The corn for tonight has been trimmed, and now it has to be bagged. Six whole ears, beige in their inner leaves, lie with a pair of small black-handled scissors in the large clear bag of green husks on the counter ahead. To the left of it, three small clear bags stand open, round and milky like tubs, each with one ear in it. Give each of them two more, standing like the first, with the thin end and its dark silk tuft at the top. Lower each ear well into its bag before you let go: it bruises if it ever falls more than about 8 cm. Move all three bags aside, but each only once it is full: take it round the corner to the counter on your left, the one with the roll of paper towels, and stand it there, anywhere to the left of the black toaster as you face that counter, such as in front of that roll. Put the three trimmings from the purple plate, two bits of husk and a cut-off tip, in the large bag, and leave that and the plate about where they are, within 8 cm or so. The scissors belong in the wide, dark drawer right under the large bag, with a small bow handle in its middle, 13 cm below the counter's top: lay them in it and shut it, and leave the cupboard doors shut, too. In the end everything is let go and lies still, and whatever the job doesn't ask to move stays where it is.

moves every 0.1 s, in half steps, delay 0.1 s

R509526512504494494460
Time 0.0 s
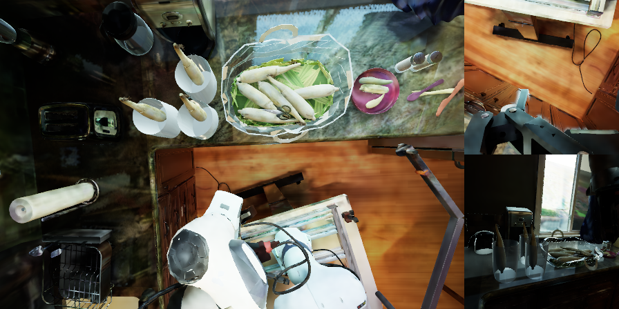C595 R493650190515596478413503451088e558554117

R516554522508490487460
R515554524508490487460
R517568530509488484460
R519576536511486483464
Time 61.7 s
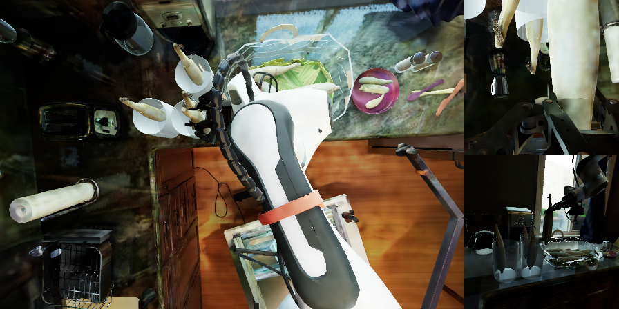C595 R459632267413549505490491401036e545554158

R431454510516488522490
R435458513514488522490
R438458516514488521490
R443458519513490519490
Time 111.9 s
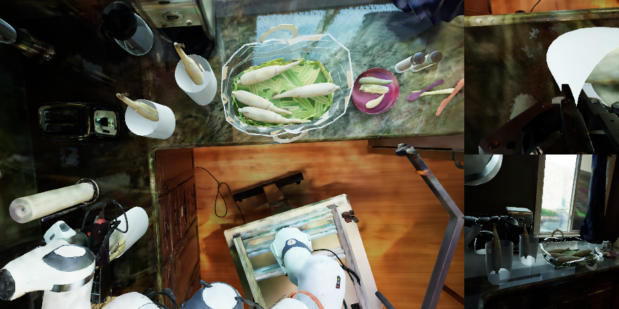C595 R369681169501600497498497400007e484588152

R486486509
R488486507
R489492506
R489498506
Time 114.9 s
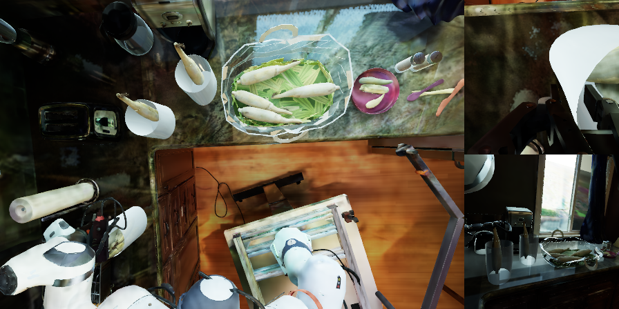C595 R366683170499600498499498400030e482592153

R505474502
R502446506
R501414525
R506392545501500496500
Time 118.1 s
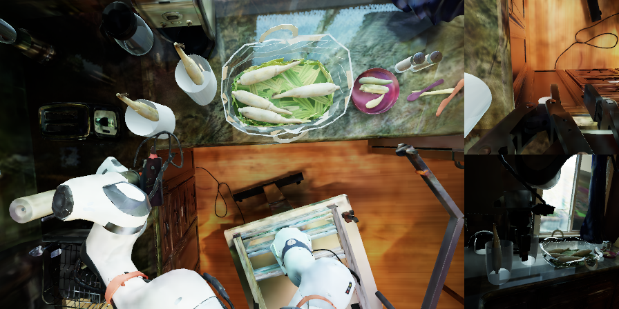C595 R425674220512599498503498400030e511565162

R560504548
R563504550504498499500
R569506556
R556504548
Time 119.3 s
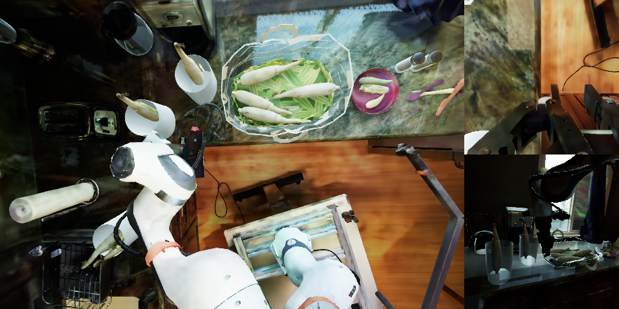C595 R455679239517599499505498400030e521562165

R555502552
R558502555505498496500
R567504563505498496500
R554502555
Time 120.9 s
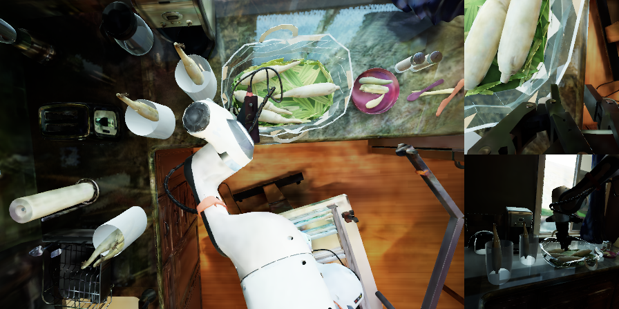C595 R496685263523597500506498400030e529562172

R554514568504498494500
R558514573504498494500
R565514581504498494500
R554512574504500494500
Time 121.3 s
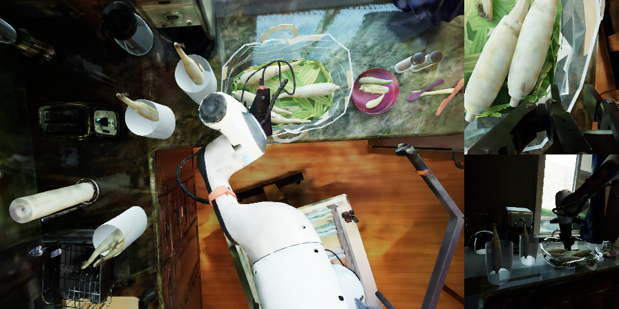C595 R505687268524597500507498400030e530562174

R558512579504500494500
R559514581504498494500
R567514586504498494500
R556512578504498494500
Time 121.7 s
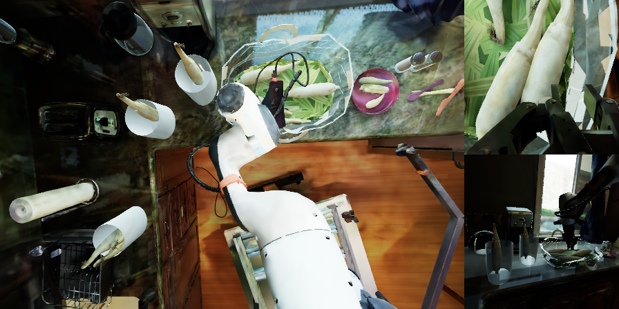C595 R516689275526597501508499400030e531564177

R559512581504500492500
R562514584504500492500
R571514589504498492500
R559514581504498494500
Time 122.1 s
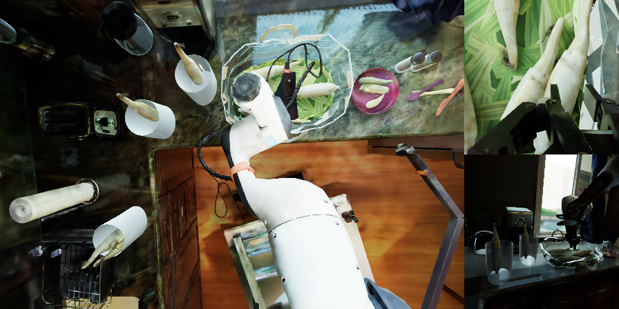C595 R526691281527596501508499400030e532566181

R563514581504498492500
R564514583504498492500
R569514586504498492500
R561514580504498492500
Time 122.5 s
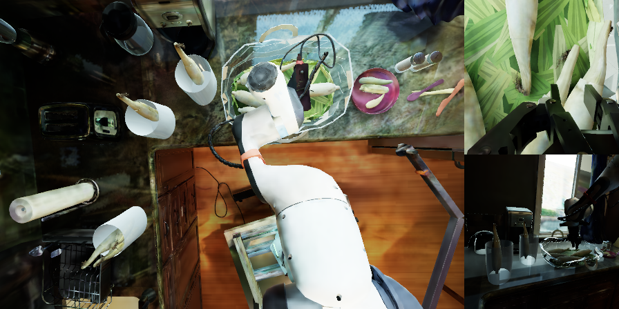C595 R536693288529596501508499400030e533569186

R555514576504500494500
R547512570502500495500
R539510567502498495500
R533508562
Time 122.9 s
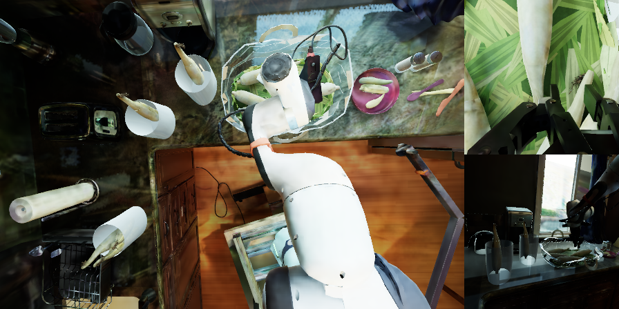C595 R544695293530595502509499400030e534571189

R529508557
R523506553
R520506550
R517506547
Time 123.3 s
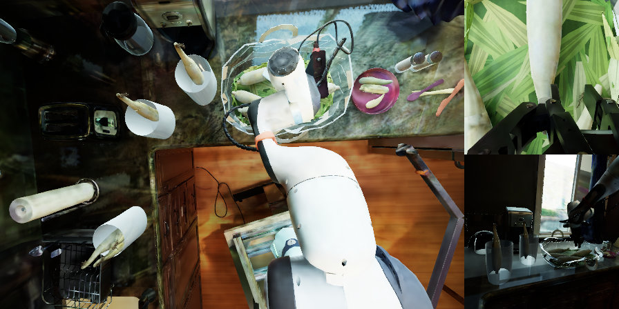C595 R549695296531595502510499400030e535574192

R516506545503500497500
R516506545
R512506545
R509504542
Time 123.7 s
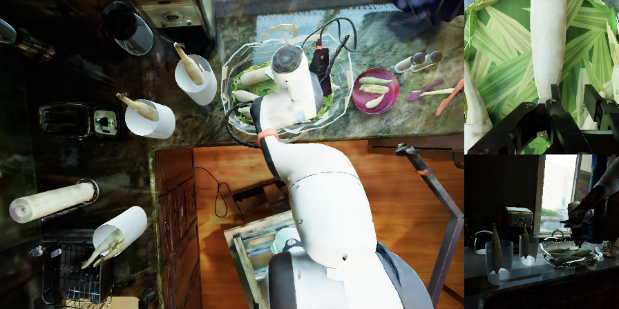C595 R551696298532595502510499400030e535574193

R505504538
R503504537
R502504535
R502502535
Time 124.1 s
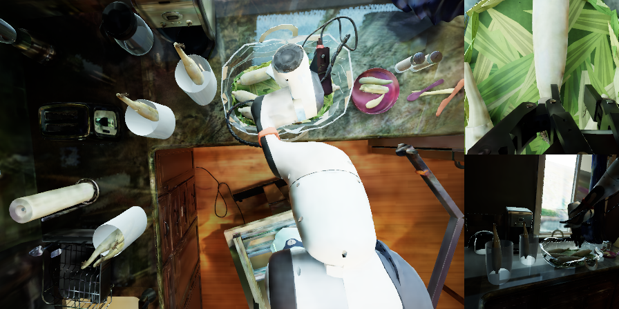C595 R552696299532595502510499400030e535575194

R501502532
R499500526
R497498516
R498496507
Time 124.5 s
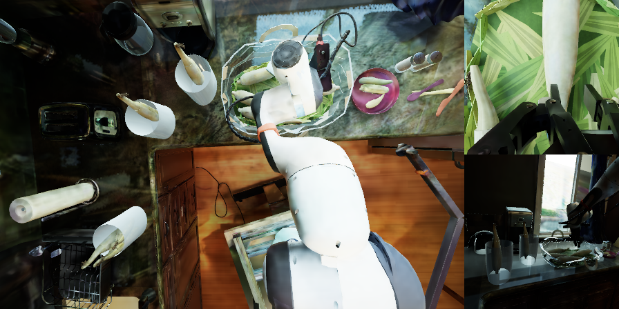C595 R552697303533594503510500400030e535577196

R500494500
R501494496
R500496494
R499498492
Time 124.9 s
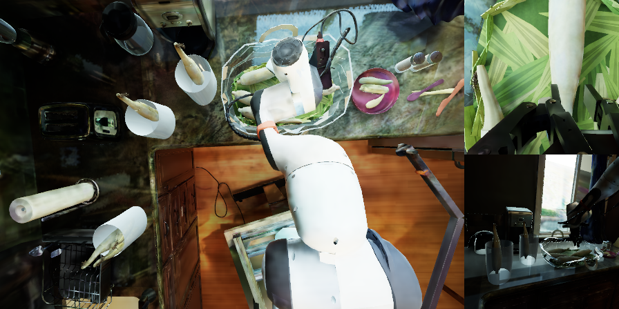C595 R552697304533594504510501400030e535578197

R499498492
R499498492
R499498492
R499498492
R498496494
R498496494
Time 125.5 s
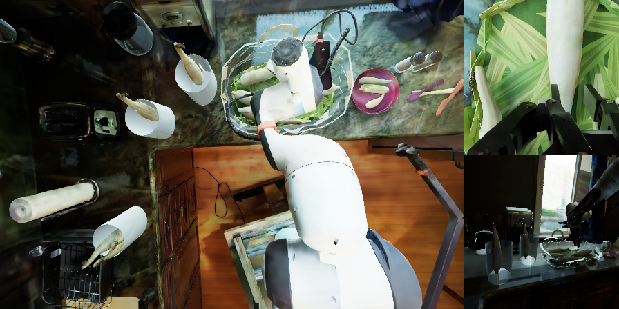C595 R552697304533594503510500400030e535578197

R498496494
R499496496
R499498496
R499498496
R499500496
R499500496
hold
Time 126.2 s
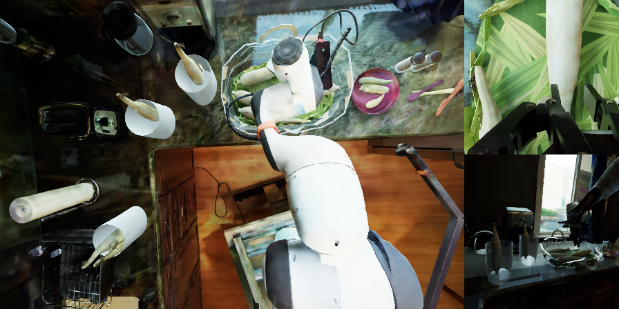C595 R552696303533594503509500400030e535578196

hold
hold
hold
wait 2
R505524502500500500535
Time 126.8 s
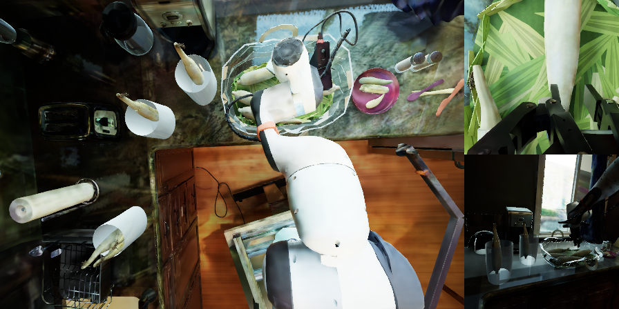C595 R552696303532595503510500400030e535578196

R511548502500500500535
R518574504502500499532
R520588510502500499523
R521590516504500501513
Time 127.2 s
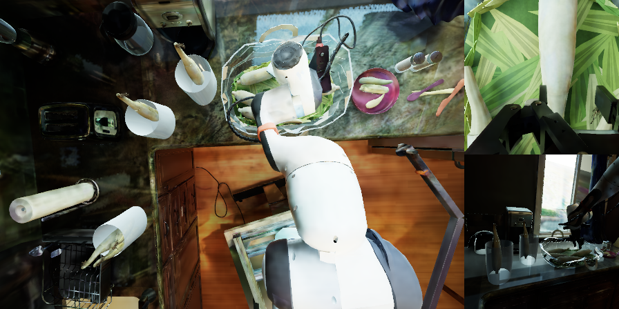C595 R553701301533594501510498400057e535579197

R516570520
R513560523
R511550524
R509546524
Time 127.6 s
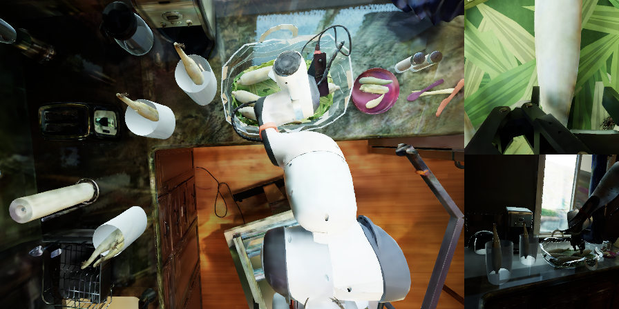C595 R556709300533594501510498401066e534582200

R509542524
R506540523
R507538525
R507538525
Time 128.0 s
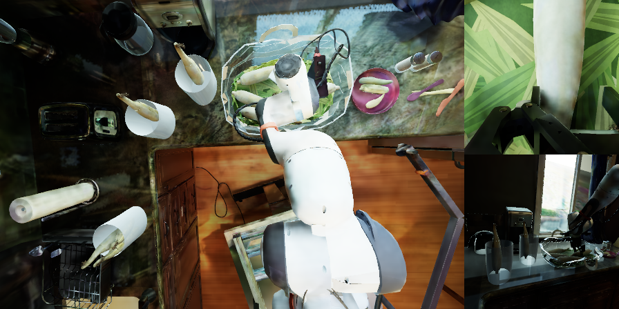C595 R557714300533594501510498401066e534584202

R507536525
R507536525
R505532526
R505526526
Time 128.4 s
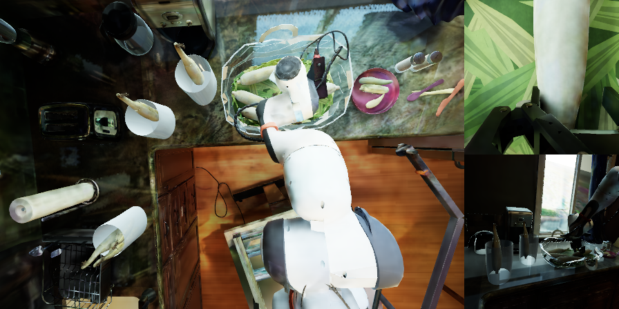C595 R557716300533594501510498401066e534586203

R503522525
R503520525
R503518525
R503518526
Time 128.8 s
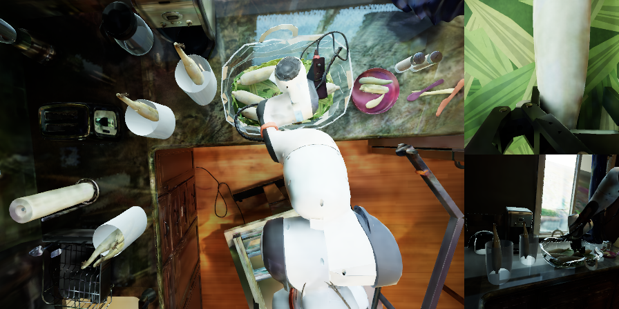C595 R557717300533594501510498401066e534586203

R504516522
R502514516
R500508511
R498502505
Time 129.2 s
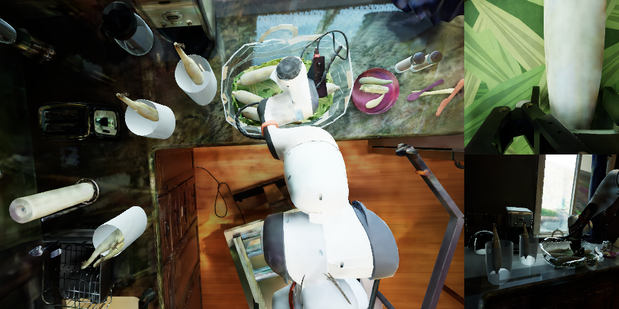C595 R558719303532595503510500400066e535588205

R498496501
R499496498
R501496496
R501496496
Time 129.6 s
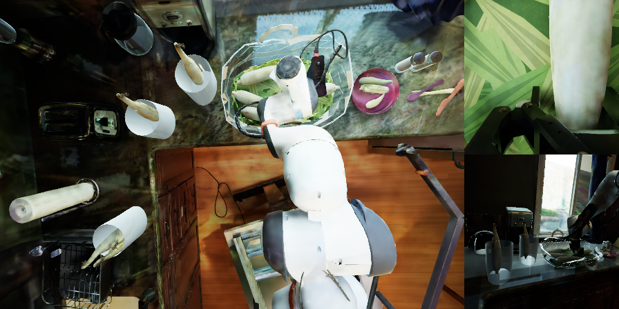C595 R558720304532595504510501400066e534589205

R501496496
R501496496
R501496496
R501496496
R501498496
R501498496
R501498496
R501498496
R501498496
R501498496
R501498496
R501498496499502498460
R501496496499500498460
R501496496499500498460
R501500496497500499460
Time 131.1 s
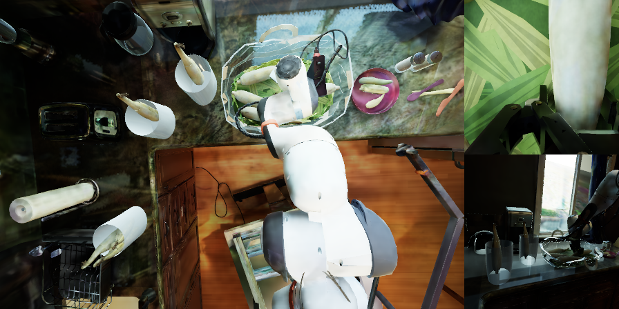C595 R558719304532595504509501400047e535589205

R501504496499500498460
R501504497499500498460
R501504497499500498460
R501504497
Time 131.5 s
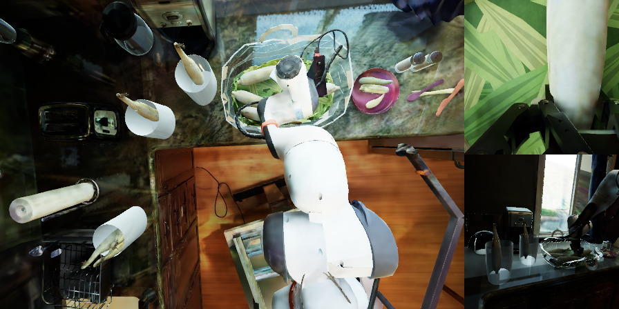C595 R558719303532595504509501400042e535588205

R501504497
R501504497
R501504497
R495470498
R489436500
R474390503499500504490
R460348508500500511490
R438328510501500525490
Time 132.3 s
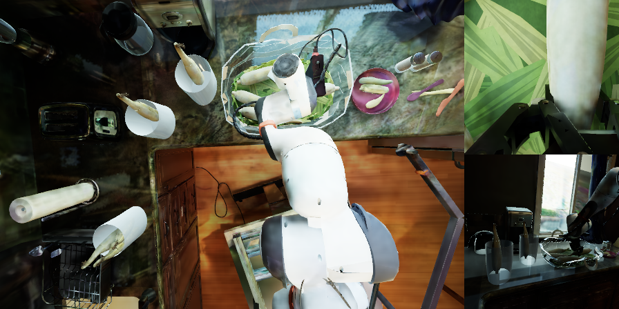C595 R555714303533594502509499400042e534586203

R448364508501500525490
R432372507500498536490
R422380509499498545490
R408372510500498553490
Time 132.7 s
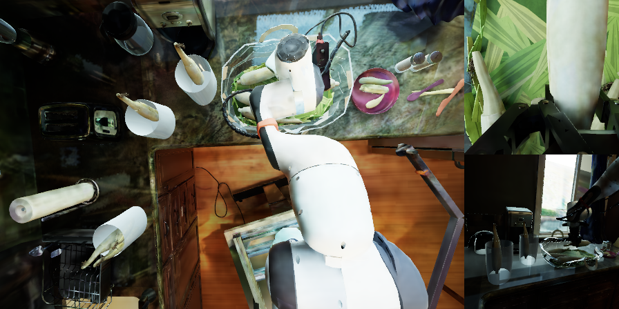C595 R546695303522597501506500400042e536577196

R401358515502496559490
R396348518503496561490
R394346517503496561490
R390348519503496561490
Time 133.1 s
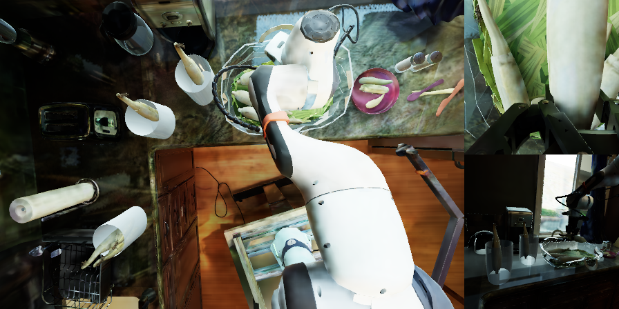C595 R531679302495600500504500400042e541571190

R386356520505496560490
R383364523505496560490
R379374525505496562490
R377378525505496562490
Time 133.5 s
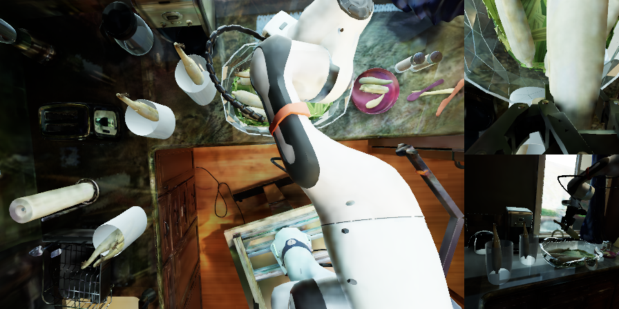C595 R513661302467594498503499400042e544568187

R388394526507498555490
R401406525507498549490
R411416524508498546490
R439432524508498535490
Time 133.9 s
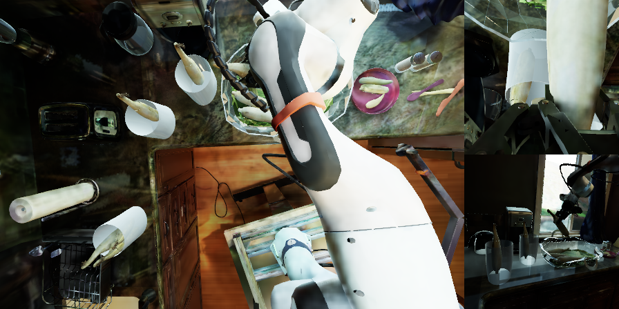C595 R497651302447585498502499400042e544568187

R439436526508498535490
R434436528508498535490
R421434529508498540490
R439442531508498533490
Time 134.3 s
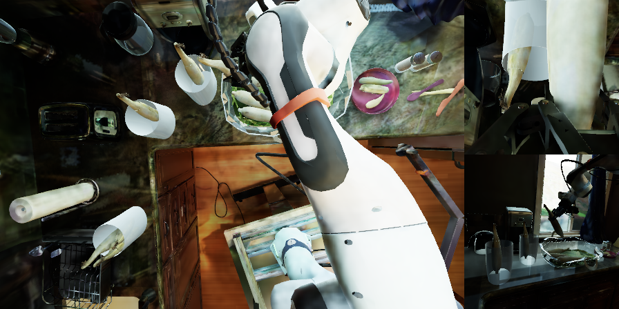C595 R484645302433574498501499400042e544568187

R436446534510498535490
R430446536509500537490
R418444538511500541490
R433450539510502535490
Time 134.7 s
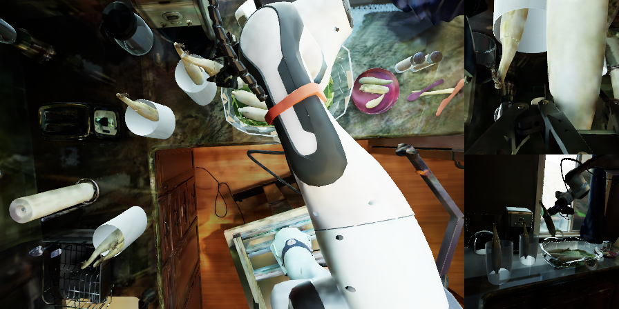C595 R472641301423564497502498400042e543569188

R432452542512502534490
R429452545513504536490
R421450548512506538490
R435454549512506532490
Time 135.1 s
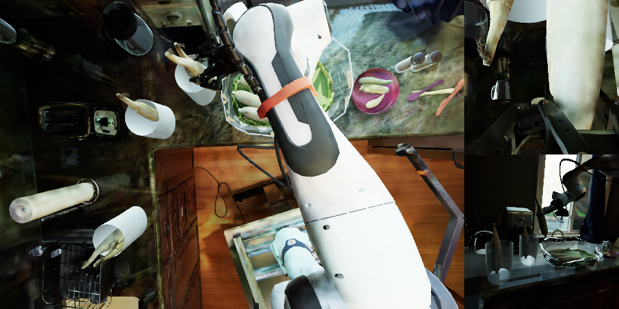C595 R461639300416553496503497400042e542570190

R444456550513506529490
R453456551512508528490
R456456550514508527490
R463458550513508523490
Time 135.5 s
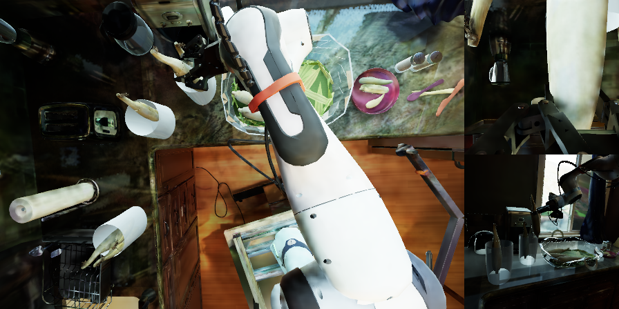C595 R451637300410543495503496400042e541573193

R471460549512508521490e509522524
R477462549513508519490e511522524
R484460548513508519490
R488460549512508517490
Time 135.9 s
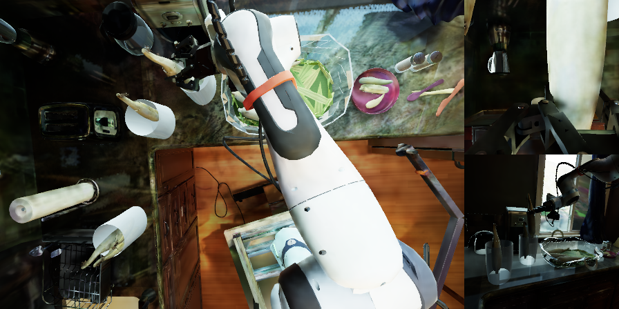C595 R444636300407536496503496400042e540575195

R490460548512508517490
R490460548512508517490
R492460548512508515490
R498462547513508512490
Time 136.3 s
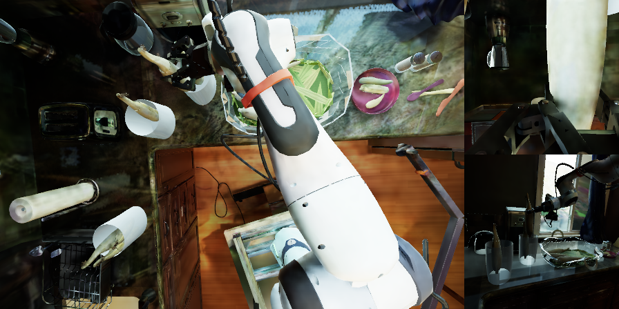C595 R441636300406532496503496400042e540576196

R504462547513508512490
R506462547512508510490
R508464546512508510490
R508464546512508510490
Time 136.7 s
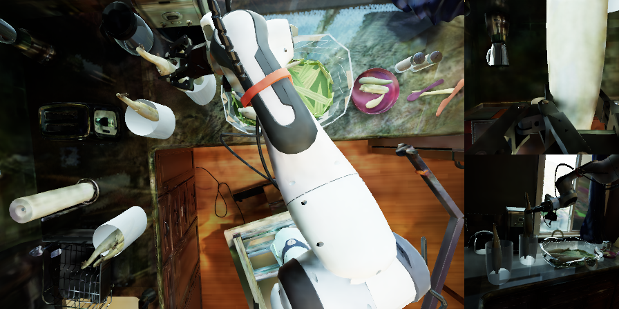C595 R440635301405532496503496400042e540577196

R508470540510508509490
R505482526506504506490
R500492513
R497500503
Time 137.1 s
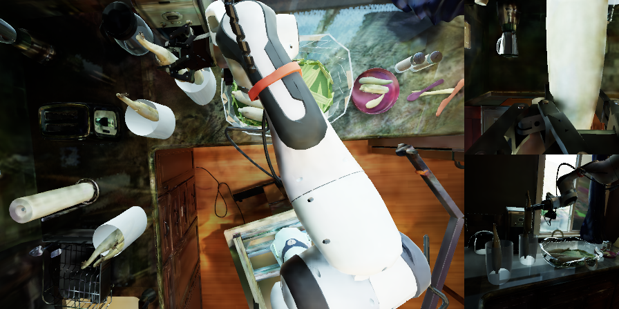C595 R442631306404527501500501400042e541578197

R495502498
R497502497
hold
hold
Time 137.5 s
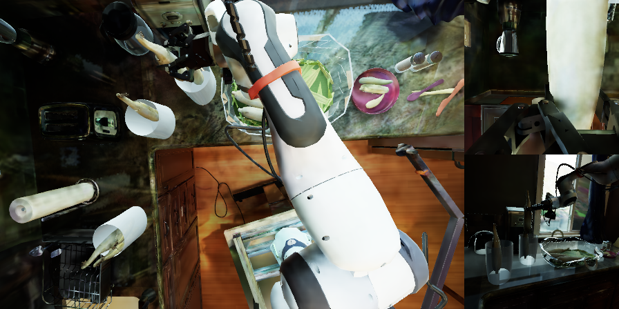C595 R441631307404527501500502400042e541578198

hold
R501524497
R501550496501500496490
R500578494502500495490
R497598492502500495490
R497588491
R495588491502500495490
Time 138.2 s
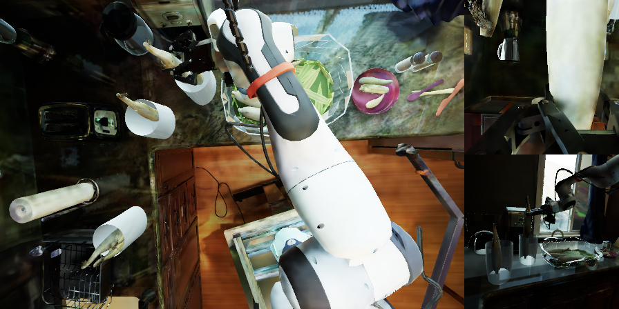C595 R441641307404528501500503400042e541581200

R497588491
R497574491
R496578489503500497490
R496576489505500496490
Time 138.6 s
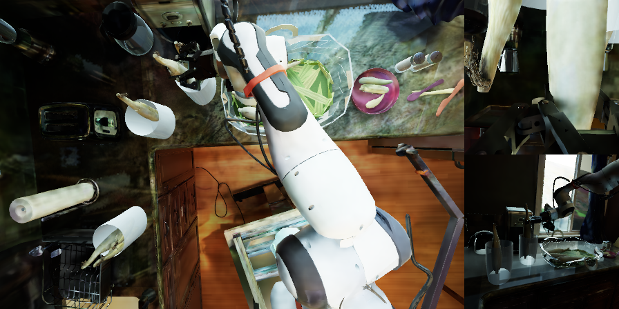C595 R441653307404530502500504400042e540585203

R496574489504500494490
R496554489
R498544490
R498536490
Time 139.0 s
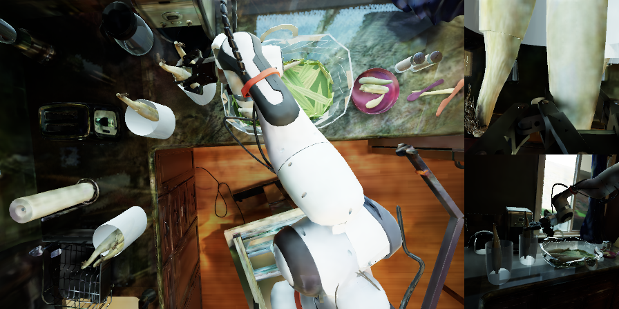C595 R440663306405531502499506400042e540588205

R499534492
R499534492
R497530492
R497528492
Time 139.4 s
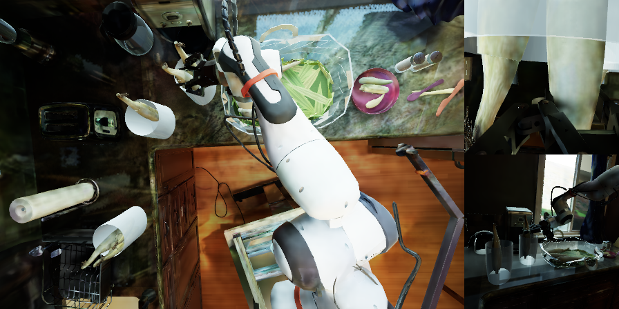C595 R441668306405531502499506400042e539590206

R497524492503500497490
R497524492
R495522493
R497516491
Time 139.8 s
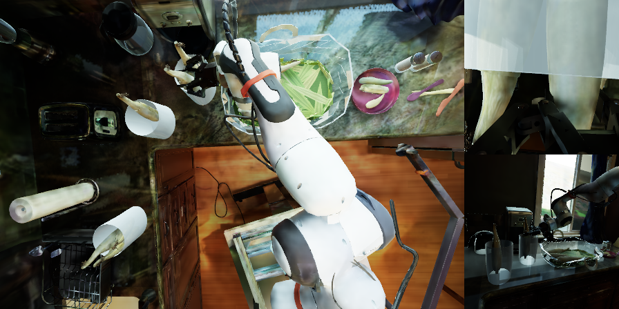C595 R441671306405532503499507400042e539591207

R497512492
R497508492
R497504492
R497504492
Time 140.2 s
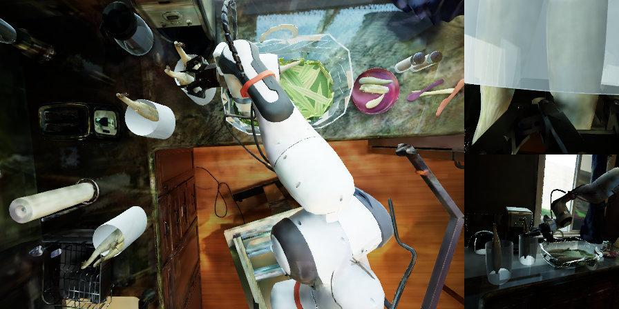C595 R440672306405532503499507400042e539592207

R497504492
R500504494
R500504494
R502504495
R505502496
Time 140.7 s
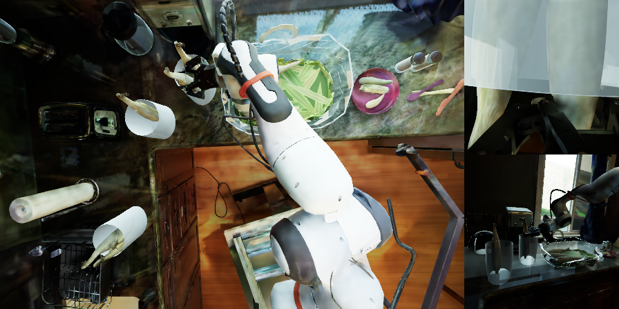C595 R440673305405532503499507400042e539591207

R505502496
R505502496
R505502496
R505502496
R505502496
R505502496
R503502497
R503502497
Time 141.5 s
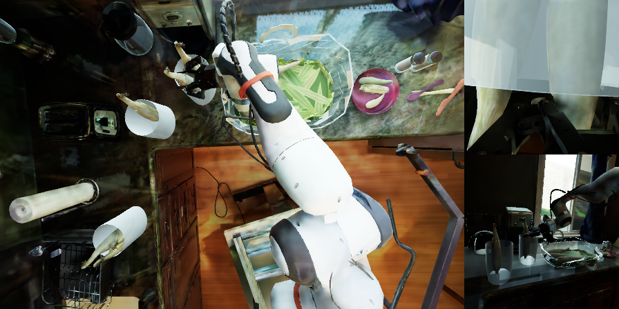C595 R440673305405532503499507400042e538591207

hold
hold
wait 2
R499502498500498500517
R499502498500498500517
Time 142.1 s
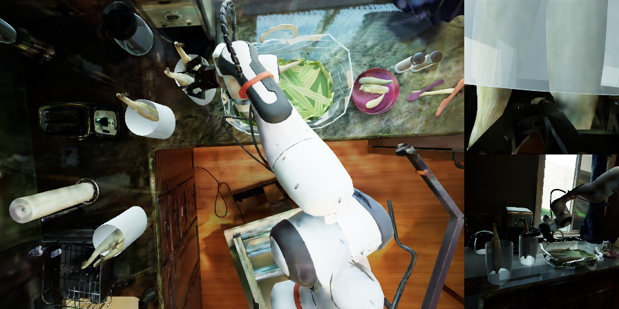C595 R440673305406533503499507400042e538591207

R499502498500498500517
R499502498500498500510
hold
hold
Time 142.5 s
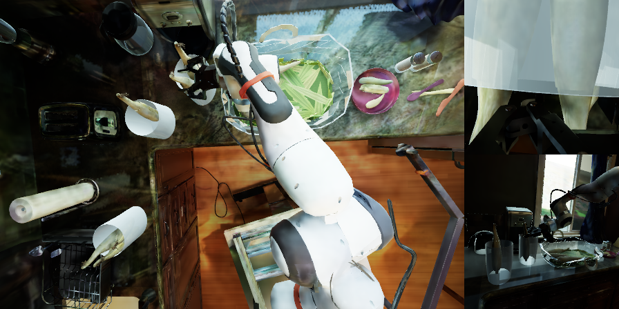C595 R440673305406533503499508400059e538591207

hold
hold
hold
hold
hold
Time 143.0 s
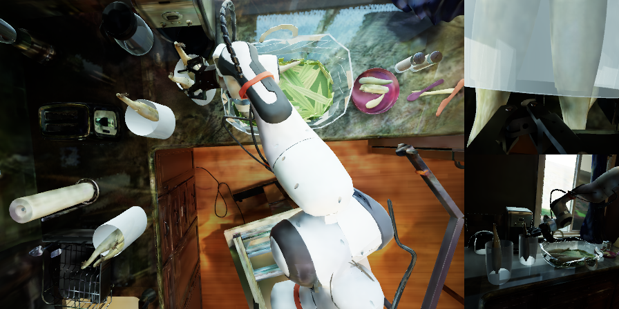C595 R440673305406533503500508400058e539591207

hold
R527488503
R554476502
R560474502
R578466499
